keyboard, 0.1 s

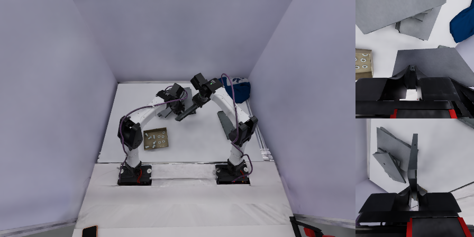R 115 732 523, 4 92 40, 58 30 -76, 13. L 25 792 513, 26 88 40, 79 -43 43, 15. Camera 969, 0 87 50, 100 0 0

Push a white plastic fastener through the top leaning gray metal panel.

R> x13 L> x15
